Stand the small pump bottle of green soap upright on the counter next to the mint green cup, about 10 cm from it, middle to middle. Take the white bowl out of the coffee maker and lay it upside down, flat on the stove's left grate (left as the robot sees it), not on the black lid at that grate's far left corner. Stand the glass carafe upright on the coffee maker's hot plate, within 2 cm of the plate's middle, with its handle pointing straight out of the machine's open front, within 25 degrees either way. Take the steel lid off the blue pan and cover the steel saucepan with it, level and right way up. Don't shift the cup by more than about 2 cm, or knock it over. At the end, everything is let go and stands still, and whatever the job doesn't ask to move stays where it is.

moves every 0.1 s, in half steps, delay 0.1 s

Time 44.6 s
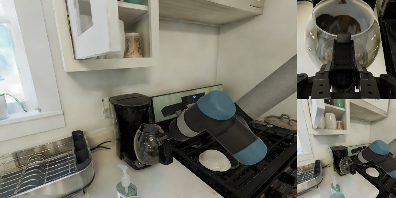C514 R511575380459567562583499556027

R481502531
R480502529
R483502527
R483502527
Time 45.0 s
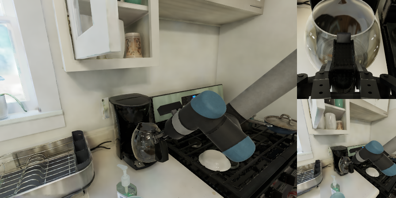C514 R507576385458567562583500556027

R482502528
R481500531
R481500531
R481500531
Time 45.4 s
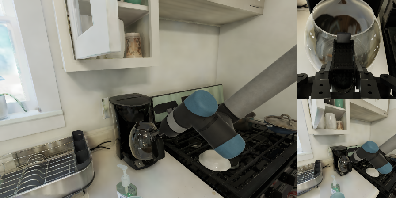C514 R504576390458567562583500556027

R487502521
R489502522
R488502523
R481500531
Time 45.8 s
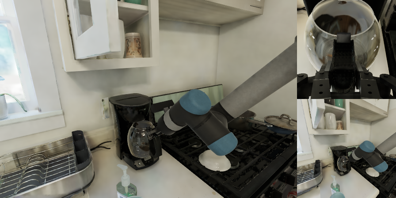C514 R502576394458567562583500556027

R481502531
R481502531
R488502520
R487502521
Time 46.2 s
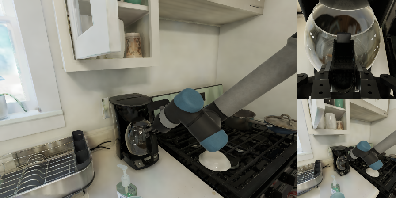C514 R498576399458567562583500556027

R486502524
R481502531
R483502530
R483502530
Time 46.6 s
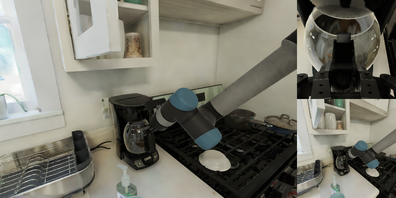C514 R496576403458567562583500556027

R488502523
R489504522
R488504520
R490506519
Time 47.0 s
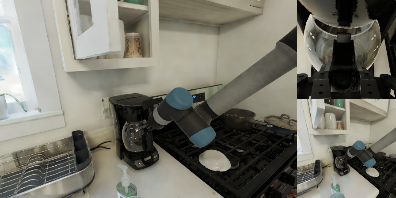C514 R493576406458567562583500556027

R495508512
R499510506
R498508504
R500504503
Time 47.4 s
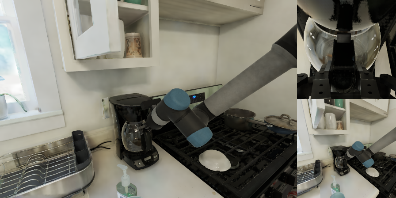C514 R492577408458567562583500556027

hold
hold
hold
R500500503500502500524
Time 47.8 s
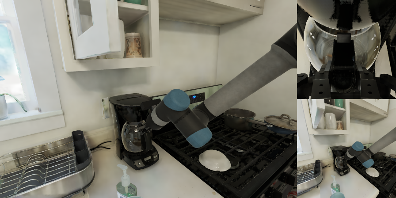C514 R492578408459567562583500556027

R500500503500502500524
R501500502500500500524
R500500500500500500517
hold
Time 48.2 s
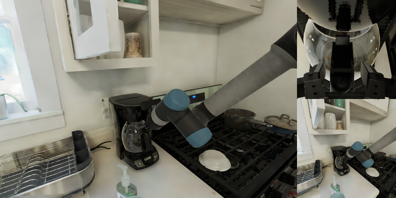C514 R492578408459567562583500556049

hold
hold
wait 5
R515478477
R529456456
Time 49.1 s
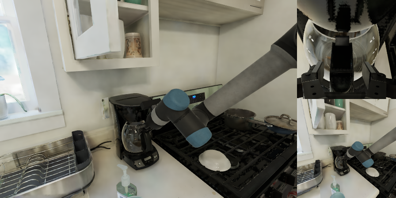C514 R492577408459567562583500555051

R545428432
R548416427
R533440449
R513472479
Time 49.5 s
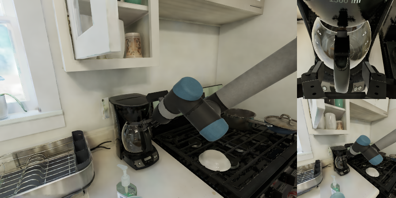C514 R499566397459567562583500555051

hold
hold
R505498509497500500500
R517496533496504498500
R534496570493512495500
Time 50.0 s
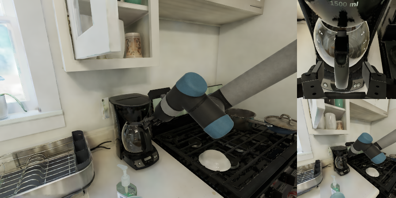C514 R501564397459568561583500555051

R556492609494520492500
R580490641490526490500
R609486667487530490500
R638484681481534490500
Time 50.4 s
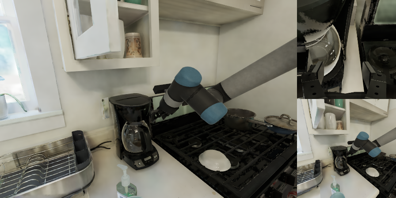C514 R512564417471573562590498544051

R668480688478538489500
R696476686477542491500
R726472677475546492500
R750470660473548496500
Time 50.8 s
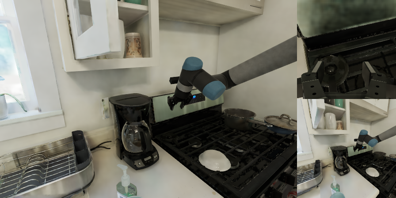C514 R543562450491583555598496522051

R768466634470550498500
R778464606470550501500
R782458576471552503500
R780456545472552507500
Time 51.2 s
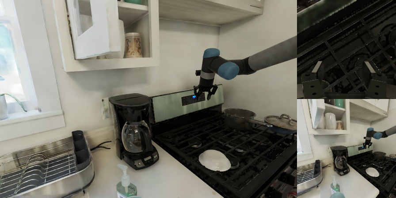C514 R591557473507592539600496491051

R770454517474550509500
R753456489476548512500
R730456472479546512500
R703456458480542514500
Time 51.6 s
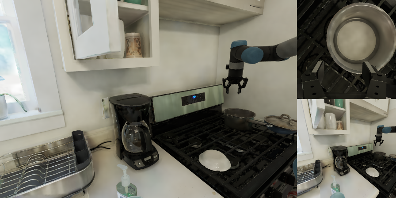C514 R639550475511598519592497461051

R674458450483538514500
R643462447487532513500
R613468451490528510500
R582474461494520508500
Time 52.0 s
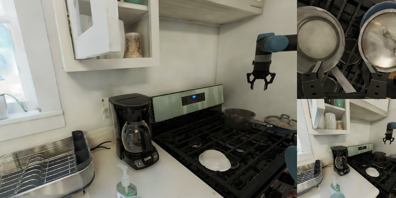C514 R670544466505600506581499441051

R549482475497512505500
R522490489
R507494499
R503494500
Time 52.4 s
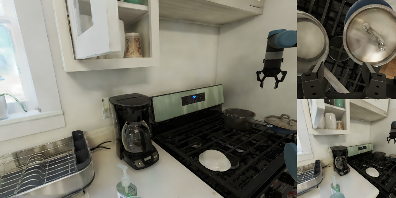C514 R678541462503600503576500435051

R503494500
R503496500
hold
hold
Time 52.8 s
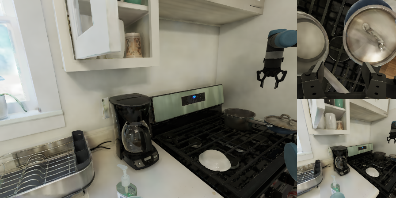C514 R678541462503600504576500435051

hold
R503502500502498499500
R512512498500492500500
R522528495499484498500
R532546492497476500500
R540562488498468501500
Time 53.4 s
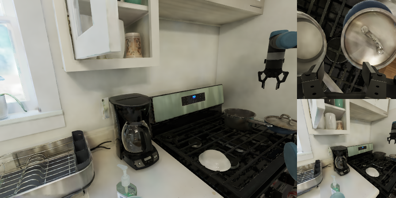C514 R681543462503600504580500440051

R547574485497462503500
R550580479497458503500
R551584477497456503500
R550584472498456504500
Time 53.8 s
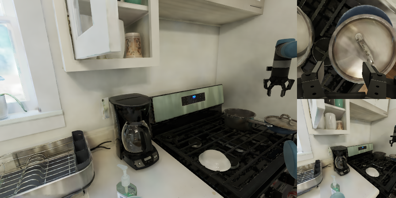C514 R689555459501600504592500461051

R546584470498458504500
R541578469500460503500
R534570469500464503500
R527560473500470503500
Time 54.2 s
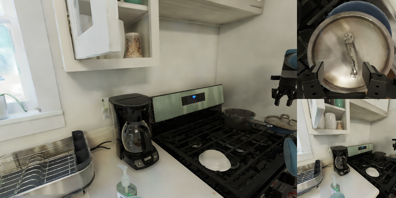C514 R698568454499600504599502487051

R519548479500478503500
R511532485498486501500
R505518493498492501500
R500510497
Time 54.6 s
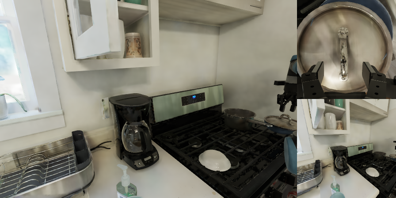C514 R701575450497600504600503500051

R499508498
R499508498
R499508498
R499506498
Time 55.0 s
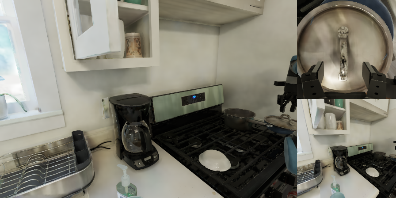C514 R701576450497600503600503501051

hold
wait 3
R500512500499500498494
R500524500497500500494
R500534503497498500494
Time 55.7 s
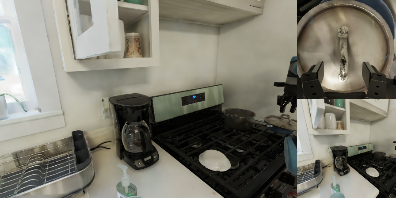C514 R701577450497600503600503501048

R498528501
R498526501499498498493
R497528500499500498494
R497522503500500500494
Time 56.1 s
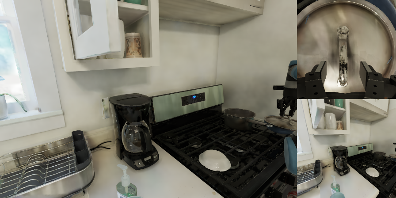C514 R701582450498600502600502501041

R497510503
hold
hold
hold
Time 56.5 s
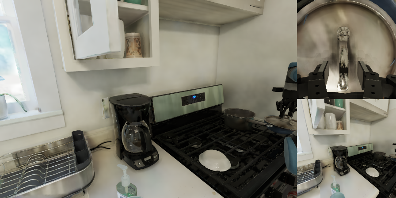C514 R701584450497600502600503501038

R500500500500500500461
R500500500500500500461
R500500500500500500463
R500500500500500500479
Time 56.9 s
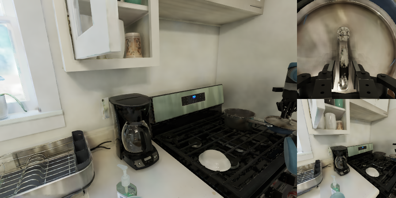C514 R701584450497600502600503501016

R500500500500500500489
R500500500500500500489
R500500500500500500489
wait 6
R497490503
R495482504
R488458507499500498490
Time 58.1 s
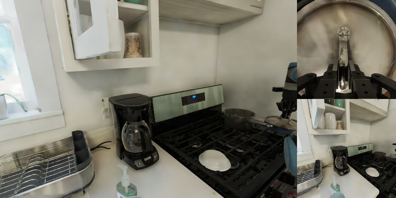C514 R701584451497600501600503501011

R483438511
R465416526499500496490
R448408537498500494490
R460434530
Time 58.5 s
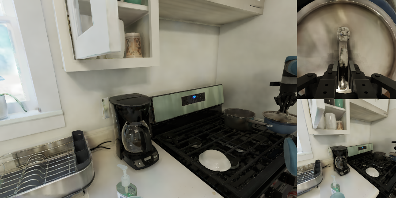C514 R696574453498600500600502501011

R483466514
R500492500
R500492500
R501492502
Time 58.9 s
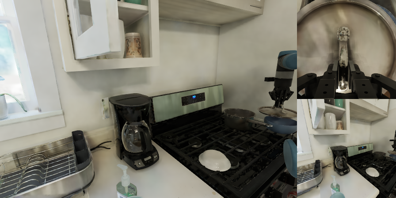C514 R693569456500600499600500501011

R501494502
hold
hold
hold
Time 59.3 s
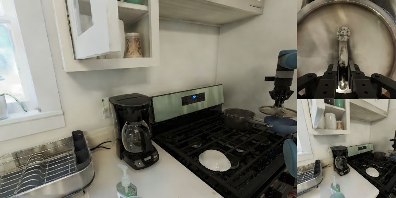C514 R693568456500600499600500501011

hold
R480500519
R430500566
R362506619
R307512643
R295520629
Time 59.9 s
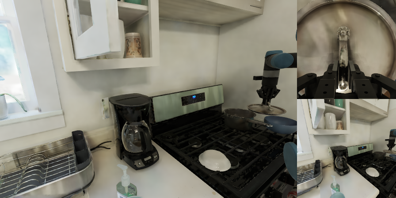C514 R677568470500600500600500501011

R341518584496500501490
R420514538
R478508508
R500508500
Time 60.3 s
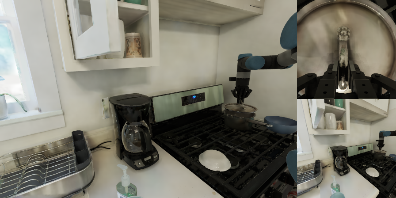C514 R653569484500600499600500501011

R500506500
R500504500
hold
hold
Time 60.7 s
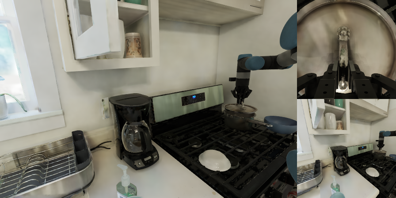C514 R653570484500600498600500501011

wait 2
R500512500
R500524500
R500528500
R500528500
R499530498
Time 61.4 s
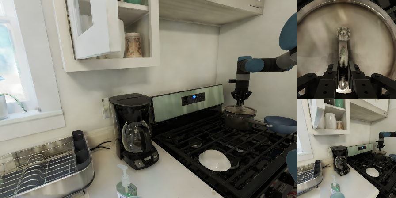C514 R653573484500600498600500501011

R500526497
R500522497
R499520498
R499516498
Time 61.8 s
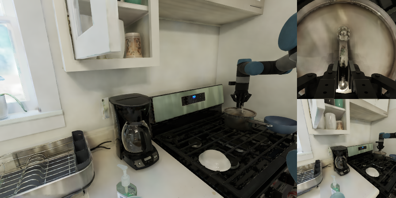C514 R653577484500600498600500501011

R499508498
hold
hold
R500502500500500500531
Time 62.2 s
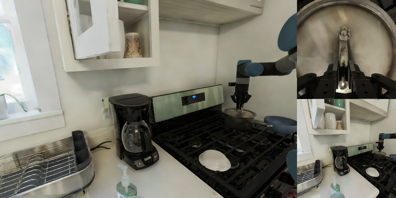C514 R653579484500600498600500501011

R500502500500500500531
R500500500500500500531
R500500500500500500520
R500500500500500500508
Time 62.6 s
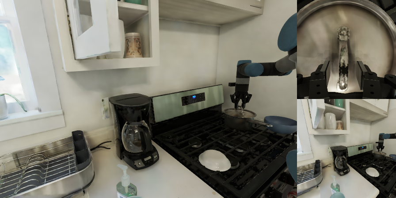C514 R653579484500600498600500501039

hold
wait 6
R500478500
R500456500
R500426500500500500510
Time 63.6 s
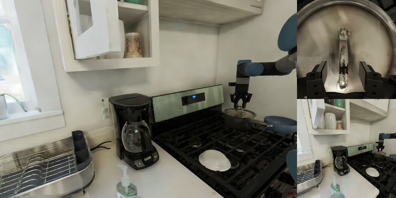C514 R653577484500600498600500501043

R500412503500500500510
R500400503503500500516
R500400503503500500507
R500432500503500500506
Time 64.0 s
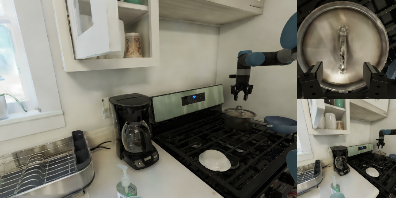C514 R653563484500600498600500501056

R501466502
R503492500
R503492500
R503494500
R500494500
R500494500
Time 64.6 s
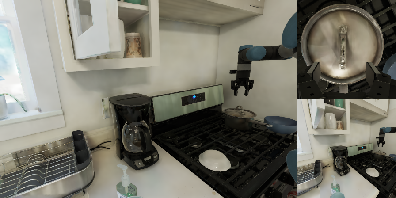C514 R653557484500600498600500501059

R500496500
hold
hold
hold
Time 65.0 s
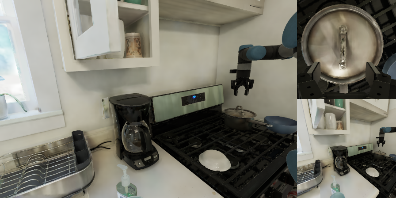C514 R653556484500600499600500501059

hold
hold
hold
hold
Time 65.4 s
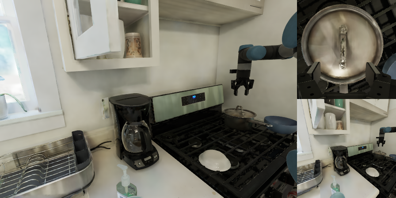C514 R653556484500600499600500501059

hold
hold
hold
hold
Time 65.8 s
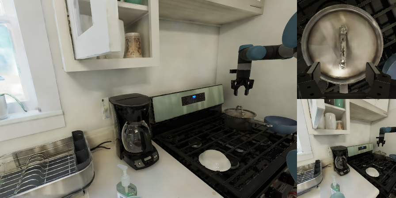C514 R653556484500600499600500501059

hold
hold
hold
hold
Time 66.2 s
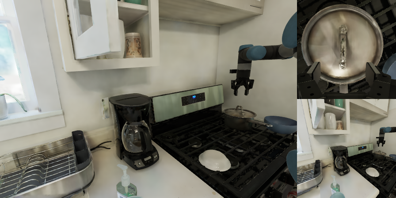C514 R653556484500600499600500501059

done
